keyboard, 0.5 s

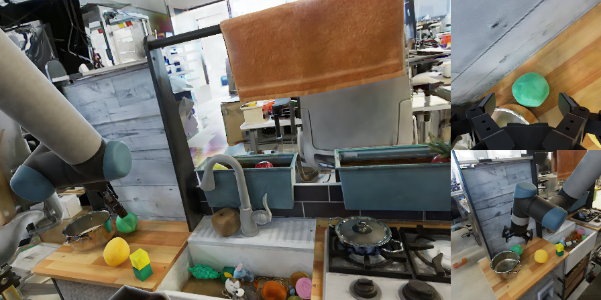R -379 333 709, 7 93 37, 55 27 -79, 82. Camera 428, -6 30 95, 98 19 0

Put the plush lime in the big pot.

> d2 f55 w9 k1 e2
